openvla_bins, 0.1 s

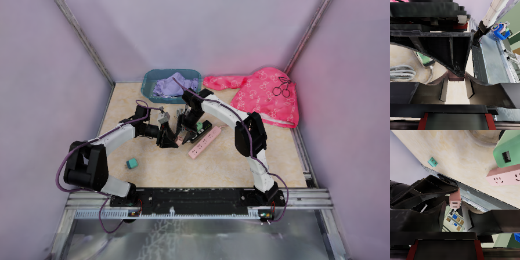R -73 42 792, -56 69 47, 83 44 34, 44. L -90 56 803, 97 20 17, 4 56 -83, 41. Camera 856, -3 -49 -87

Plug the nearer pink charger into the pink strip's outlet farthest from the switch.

128 128 128 128 128 128 125 128 128 128 128 128 128 78
